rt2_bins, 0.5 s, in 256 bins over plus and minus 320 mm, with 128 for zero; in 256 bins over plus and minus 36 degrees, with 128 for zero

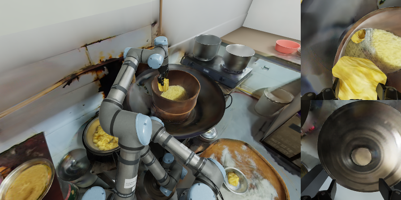R 226 -87 422, -18 19 -96, -10 -98 -18, 76. L 682 -128 1113, 6 -10 -99, 89 -45 11, 62. Camera -101 -38 1747, 69 1 -72, -1 -100 -3

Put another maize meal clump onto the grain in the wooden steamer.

0 128 128 128 128 128 128 33 136 101 82 120 123 131 75
